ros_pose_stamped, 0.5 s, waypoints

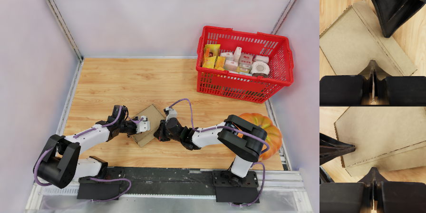R 204 61 36, 48 66 -58, 33 -75 -58, 0. L 222 126 49, 23 -75 -62, -96 -9 -25, 0. Camera -164 17 952, 50 3 -87, 3 -100 -2
right_pose: {position: {x: 0.2044, y: 0.0610, z: 0.0359}, orientation: {x: -0.885, y: -0.066, z: -0.300, w: 0.350}}
right_gripper: {position: 0.0000}
left_pose: {position: {x: 0.2219, y: 0.1258, z: 0.0490}, orientation: {x: 0.629, y: -0.645, z: 0.386, w: 0.199}}
left_gripper: {position: 0.0000}

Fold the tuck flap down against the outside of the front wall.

right_pose: {position: {x: 0.2042, y: 0.0637, z: 0.0277}, orientation: {x: -0.886, y: -0.067, z: -0.299, w: 0.348}}
left_pose: {position: {x: 0.2173, y: 0.1271, z: 0.0420}, orientation: {x: 0.637, y: -0.646, z: 0.369, w: 0.201}}
